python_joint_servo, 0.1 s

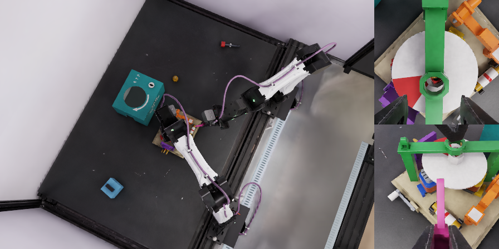R joints 55 76 36 4 9 6, 241 -13 128, 59 56 -57, 69 -72 1, 9. L joints -32 110 97 -64 4 12, 346 66 136, 15 -19 -97, -72 -70 2, 40. Camera 192 275 1369, 9 -20 -98, -90 -43 0
right.servo_j([0.959, 1.320, 0.632, 0.071, 0.158, 0.104])
right.gripper.move(0.009)
left.servo_j([-0.567, 1.926, 1.697, -1.108, 0.069, 0.217])
left.gripper.move(0.040)

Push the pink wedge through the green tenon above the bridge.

right.gripper.move(0.000)
left.servo_j([-0.502, 1.836, 1.702, -1.192, 0.171, 0.177])
